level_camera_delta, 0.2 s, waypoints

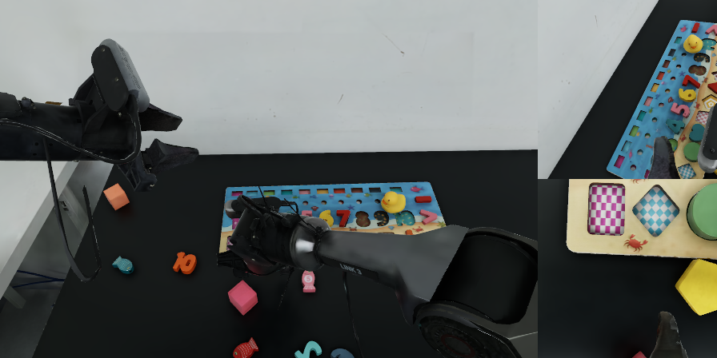R -37 598 350, -1 94 34, 100 -1 6, 45. L -128 316 366, 67 55 50, 44 25 -86, 49. Camera 642, -4 73 68, 100 5 0

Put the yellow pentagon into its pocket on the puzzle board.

R501516509501501501501 L499501501500500500501
